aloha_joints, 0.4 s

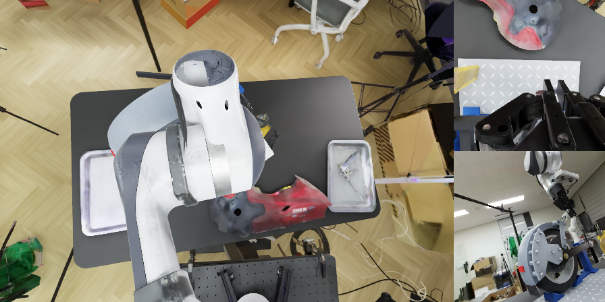R joints 58 12 -51 -108 8 103 -24, 521 90 349, -22 -8 -97, -45 89 2, 12. Camera 461 135 904, 15 -15 -98, -13 -98 13
[1.015, 0.212, -0.892, -1.891, 0.139, 1.790, -0.411, 0.14]

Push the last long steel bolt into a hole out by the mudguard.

[0.936, 0.397, -0.874, -1.672, 0.227, 1.674, -0.469, 0.00]
